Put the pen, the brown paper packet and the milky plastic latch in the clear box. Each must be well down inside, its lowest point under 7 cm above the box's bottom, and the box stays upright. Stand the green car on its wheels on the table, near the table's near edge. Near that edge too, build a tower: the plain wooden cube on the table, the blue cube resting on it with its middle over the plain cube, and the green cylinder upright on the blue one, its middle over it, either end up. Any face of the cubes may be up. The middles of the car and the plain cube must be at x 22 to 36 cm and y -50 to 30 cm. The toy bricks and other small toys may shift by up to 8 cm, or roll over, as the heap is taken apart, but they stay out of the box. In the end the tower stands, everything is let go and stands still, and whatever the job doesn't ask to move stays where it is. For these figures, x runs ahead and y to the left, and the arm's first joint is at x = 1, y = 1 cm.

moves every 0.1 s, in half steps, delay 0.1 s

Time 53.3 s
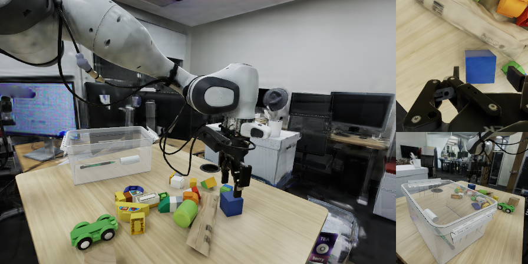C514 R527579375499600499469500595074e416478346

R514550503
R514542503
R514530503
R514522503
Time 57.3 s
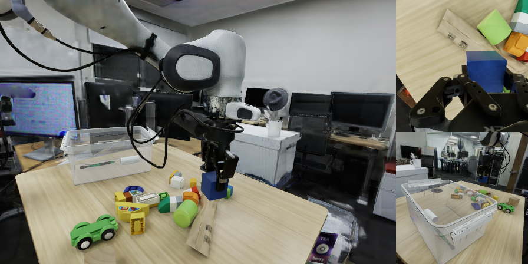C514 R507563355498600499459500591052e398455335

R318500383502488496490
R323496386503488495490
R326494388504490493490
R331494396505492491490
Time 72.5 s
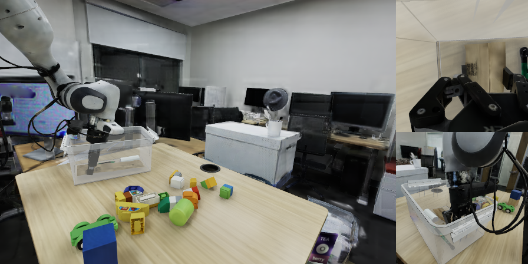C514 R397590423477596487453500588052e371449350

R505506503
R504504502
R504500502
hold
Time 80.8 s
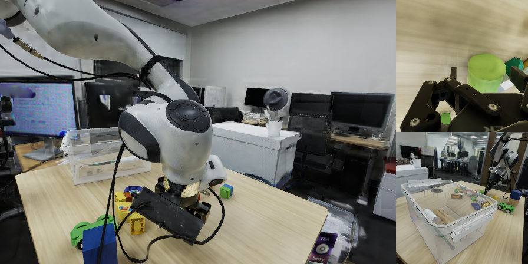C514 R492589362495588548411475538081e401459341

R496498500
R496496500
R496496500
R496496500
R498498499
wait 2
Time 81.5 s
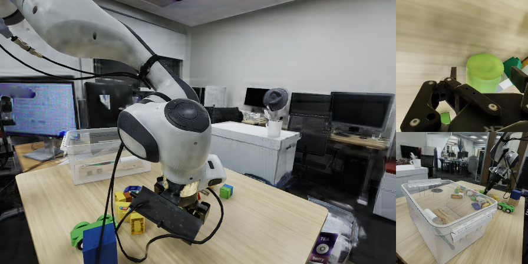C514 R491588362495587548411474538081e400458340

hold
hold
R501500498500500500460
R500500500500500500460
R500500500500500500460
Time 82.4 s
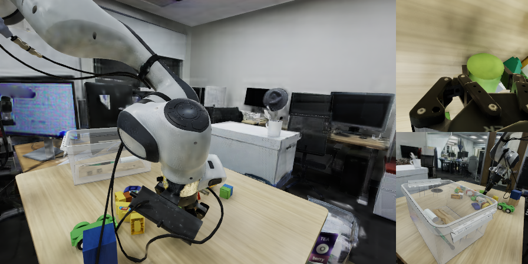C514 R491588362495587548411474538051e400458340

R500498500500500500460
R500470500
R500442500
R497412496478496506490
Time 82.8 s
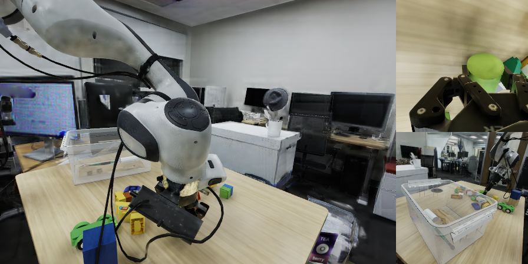C514 R491587362495588547411474538051e399457340

R495390493457494511490
R490382492440492517490
R489382496432492520490
R484396487427492521490
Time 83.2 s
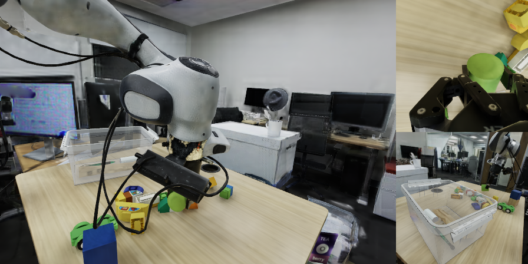C514 R489569360486597519411479540051e392452339

R483410472422492521490
R482424458419492522490
R480432450418492521490
R479442443415492522490
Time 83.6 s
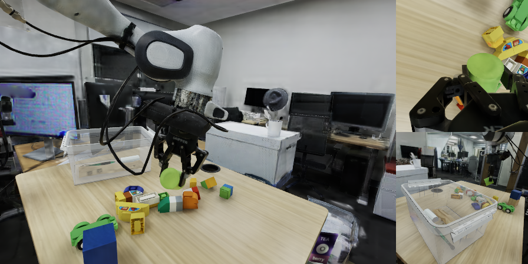C514 R484558356477597488410484541051e389452342

R477450439413492521490
R470458433411492520490
R464464428410490519490
R456470423410490519490
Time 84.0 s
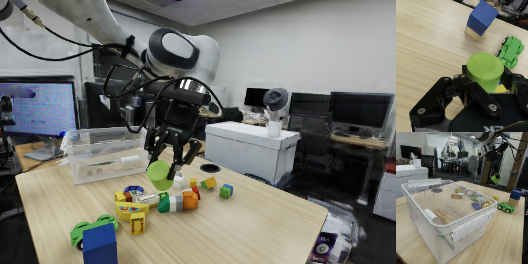C514 R477551343469578446409491539051e389457351

R450474417410490519490
R434478404421494516490
R418482388429494513490
R413490388452498508490
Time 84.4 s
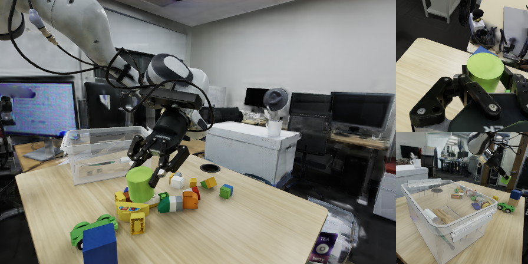C514 R468550329468550419407497536051e387461358

R412494394471502502490
R437512429487502499490
R457530458
R475536484
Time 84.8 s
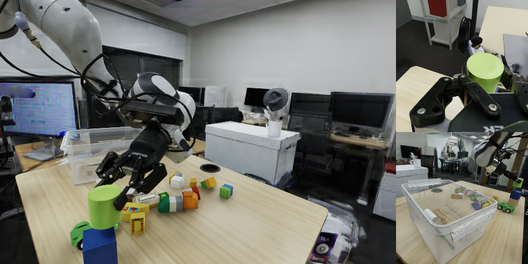C514 R459553318466541415407498536051e385460358

R488536498
R493522505
R496510507498504495490
R499502506498504495490
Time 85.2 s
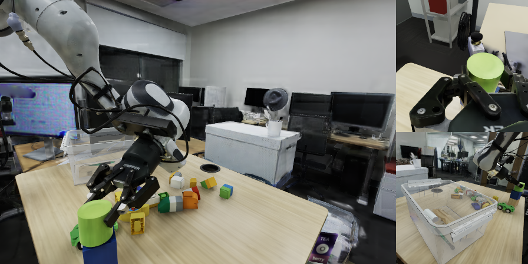C514 R458558317468542415406498535051e384459358

R502498505498506495490
R502498505498506495490
R502496505498506495490
R502496505
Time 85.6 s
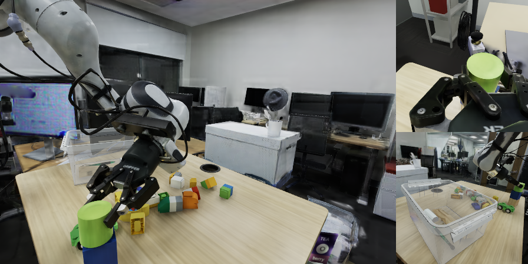C514 R458558317468542415406499535051e384459358

R503496504
R504494502
R504494502
R504494502
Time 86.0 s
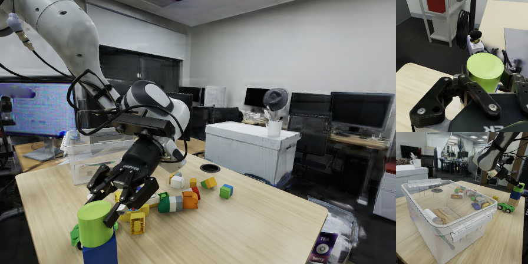C514 R458558318467543416407500537051e384460358

R502496501
hold
hold
hold
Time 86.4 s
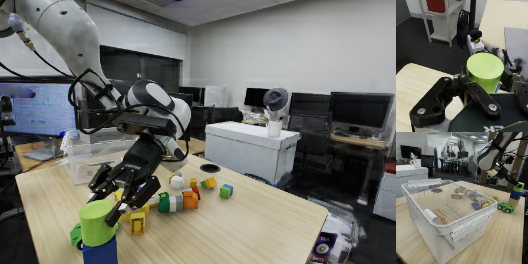C514 R458558318467543416407501537051e385460358

hold
hold
hold
hold
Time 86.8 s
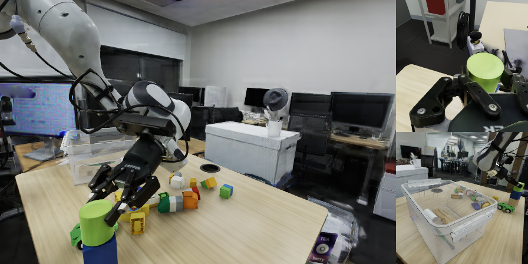C514 R458558318467542416407501537051e385460359

hold
R500500500501498503528
R500498500501498503528
R500498500502498501528
R500498500502500501520
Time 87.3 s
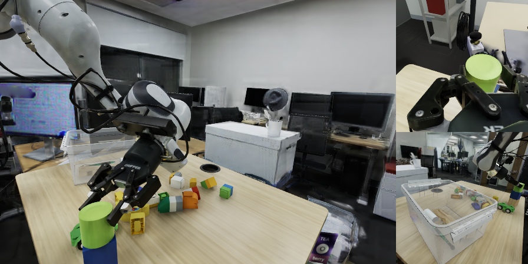C514 R458558318466542416407500537068e385460359

R507490520500500500511
R515480543
R526456569
R536438588
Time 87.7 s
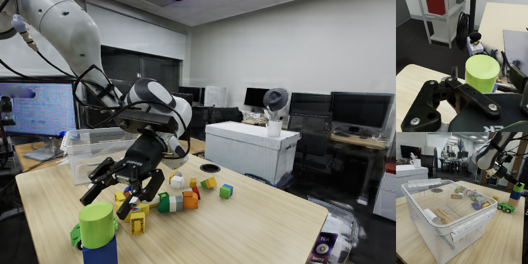C514 R460553323466542416407500537079e384461359

R535428586
R532424575
R526436553
R520450538
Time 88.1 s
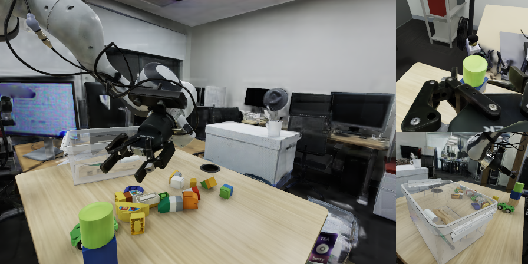C514 R463541334467543416407500537079e384461360

R515472522
R510490510
R508502502
R507508499
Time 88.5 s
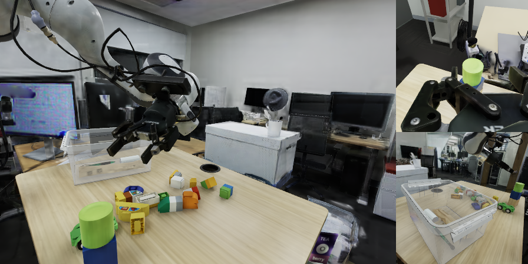C514 R464538336467543416407500537079e384462360

R507508499
R507508499
R507506499
R504504500
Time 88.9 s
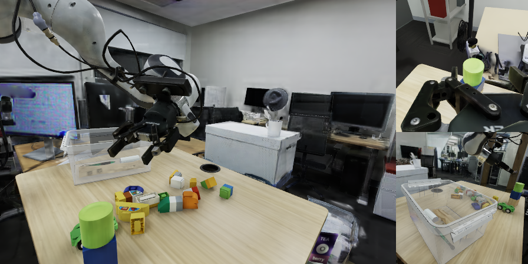C514 R465538336466542416407500537079e385462361

hold
hold
hold
hold
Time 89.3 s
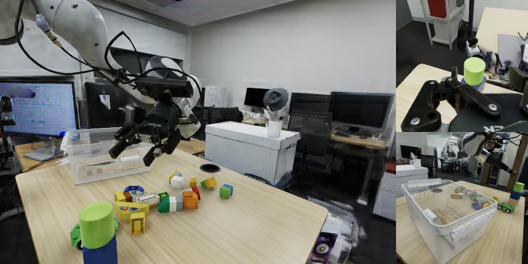C514 R465539336466542416407500537079e386463361

hold
hold
hold
hold
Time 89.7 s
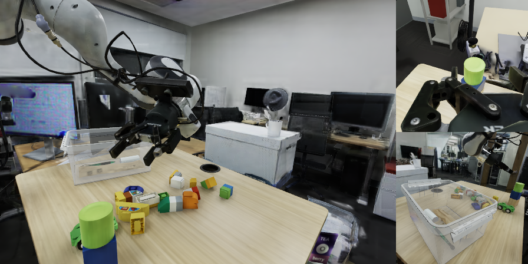C514 R465539336466542416407500537079e386463361

hold
hold
hold
hold
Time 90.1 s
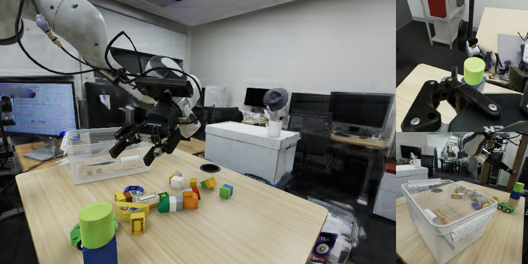C514 R465539336466542416407500537079e386463361

hold
hold
hold
hold
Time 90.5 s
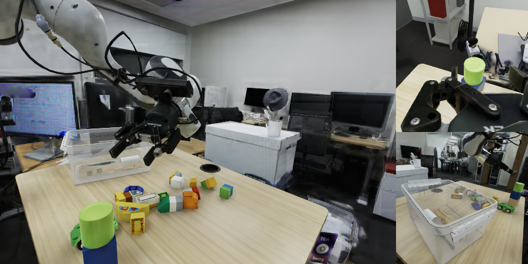C514 R465539336466542416407500537079e386463361

done
